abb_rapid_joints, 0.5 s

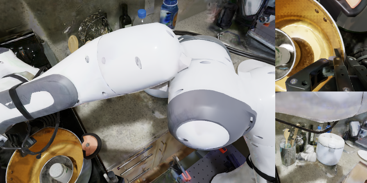R joints 33 37 13 -82 16 119 96, 476 551 171, -25 31 -92, 87 49 -7, 5. Camera 101 348 784, 49 -32 -81, -55 -83 0
MoveAbsJ [32.6,37.3,13.0,-82.2,16.1,119.0,96.1], vmax, fine, tool0;
g_MoveTo 5.0;

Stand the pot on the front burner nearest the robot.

MoveAbsJ [32.2,38.8,13.8,-83.1,17.9,121.3,95.3], vmax, fine, tool0;
g_MoveTo 0.0;
